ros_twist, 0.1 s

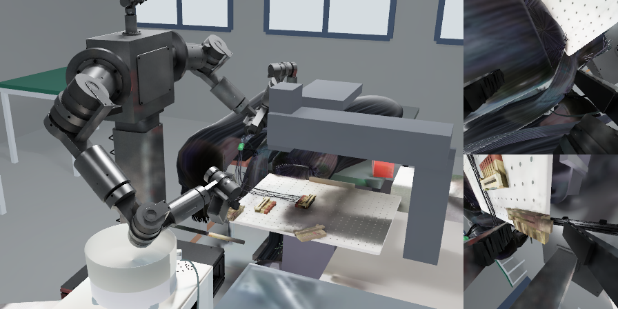R 341 -61 41, -4 65 -76, -8 -76 -65, 67. L 419 537 183, 0 0 -100, -69 -72 0, 96. Camera 933 -1679 899, -32 88 -34, 94 34 0

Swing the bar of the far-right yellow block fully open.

right_twist: {linear: {x: 0.008, y: 0.105, z: 0.005}, angular: {x: 0.00, y: 0.00, z: 0.00}}
right_gripper: {position: 0.065}
left_twist: {linear: {x: 0.000, y: 0.000, z: 0.000}, angular: {x: 0.00, y: 0.00, z: 0.00}}
left_gripper: {position: 0.096}
